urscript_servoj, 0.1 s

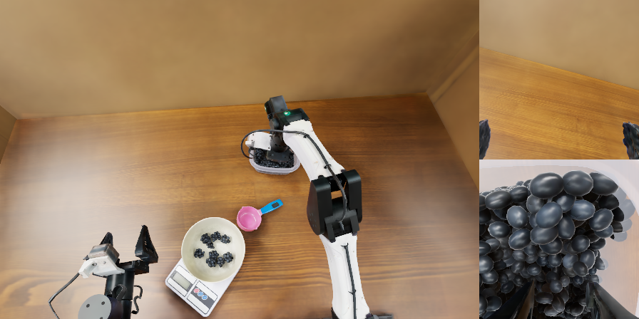R joints 12 143 127 -63 1 -66, 518 -145 47, 18 2 -98, 96 -23 17, 32. L joints 4 2 2 -5 2 -14, 246 259 195, 100 3 -8, 5 -97 25, 88. Camera 71 -4 865, 47 -2 -88, -7 -100 -1
servoj([0.2068, 2.5011, 2.2094, -1.0992, 0.0191, -1.1467]) # right
rq_move(162) # right
servoj([0.0653, 0.0372, 0.0308, -0.0797, 0.0316, -0.2432]) # left
rq_move(0) # left

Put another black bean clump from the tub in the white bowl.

servoj([0.2044, 2.5102, 2.2055, -1.1113, 0.0115, -1.1476]) # right
rq_move(165) # right
